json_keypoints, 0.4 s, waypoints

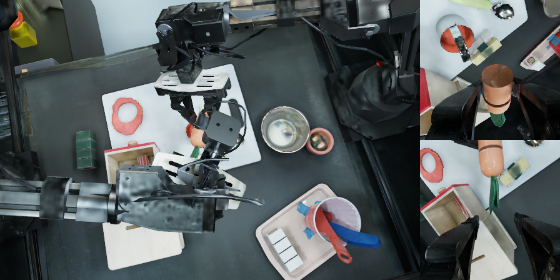R 78 -15 201, -37 -1 -93, 56 80 -22, 44. L -23 33 140, 54 14 -83, 41 82 40, 35. Camera 156 -8 769, -21 7 -97, 26 96 1
{"right": {"points": [121.6, -14.2, 312.3, 59.9, -40.4, 207.8, 95.2, 10.5, 193.6]}, "left": {"points": [-87.9, 16.1, 239.3, -12.0, 55.7, 150.9, -34.6, 10.3, 128.5]}}

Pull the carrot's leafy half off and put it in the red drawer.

{"right": {"points": [108.5, -10.4, 310.4, 46.5, -34.6, 205.4, 82.0, 17.3, 192.2]}, "left": {"points": [-87.8, 16.1, 239.4, -13.2, 53.1, 149.6, -33.3, 12.9, 129.8]}}
